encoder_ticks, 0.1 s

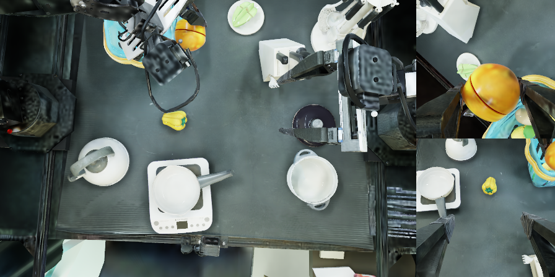R joints 3 -31 33 -3 33 5, -21 -98 298, -3 81 -58, 100 3 0, 70. L joints 16 -9 19 -2 46 76, 123 61 230, 13 -54 -83, -46 71 -53, 57. Camera -119 21 706, 10 0 -99, 4 -100 0
2087,1690,2428,2013,2418,2101,70,2231,1943,2263,2030,2575,2915,57

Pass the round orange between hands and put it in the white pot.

2054,1662,2435,2037,2407,2073,70,2108,1929,2296,2090,2408,2951,46
